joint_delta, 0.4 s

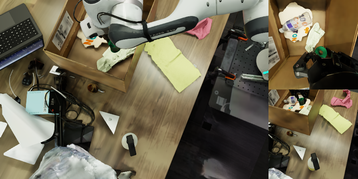R joints 22 51 -2 -61 1 105 -73, 695 267 226, -9 -3 -100, -99 -4 10, 53. Camera 467 595 1153, 7 -18 -98, -91 -41 1

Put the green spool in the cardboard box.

R469628473524525560428460
